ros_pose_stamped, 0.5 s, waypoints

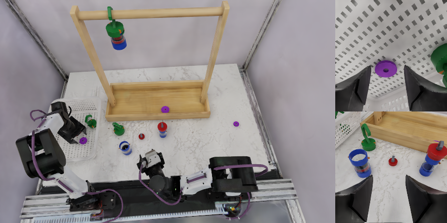R 164 50 137, 92 38 -9, 38 -92 2, 53. L 313 413 28, 15 15 -98, 77 -63 2, 53. Camera -105 -36 965, 50 -2 -87, -6 -100 -1
right_pose: {position: {x: 0.1643, y: 0.0505, z: 0.1367}, orientation: {x: -0.721, y: -0.151, z: -0.665, w: 0.123}}
right_gripper: {position: 0.0533}
left_pose: {position: {x: 0.3133, y: 0.4126, z: 0.0281}, orientation: {x: -0.898, y: -0.427, z: -0.100, w: 0.038}}
left_gripper: {position: 0.0530}

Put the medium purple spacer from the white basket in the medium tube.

right_pose: {position: {x: 0.1642, y: 0.0511, z: 0.1371}, orientation: {x: -0.721, y: -0.151, z: -0.665, w: 0.122}}
right_gripper: {position: 0.0546}
left_pose: {position: {x: 0.3046, y: 0.4073, z: 0.0196}, orientation: {x: -0.898, y: -0.429, z: -0.085, w: 0.041}}
left_gripper: {position: 0.0542}
